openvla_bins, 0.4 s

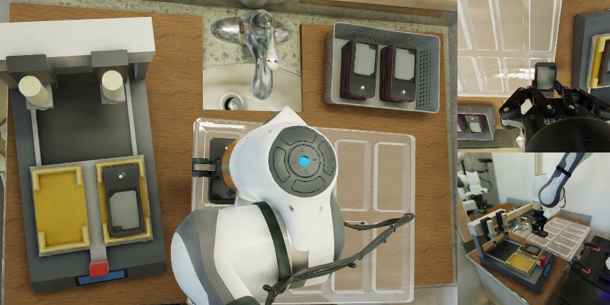R -4 30 790, -22 7 97, -98 -5 -22, 54. Camera 868, 23 -7 -97

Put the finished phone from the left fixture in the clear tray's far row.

125 129 149 127 128 130 42
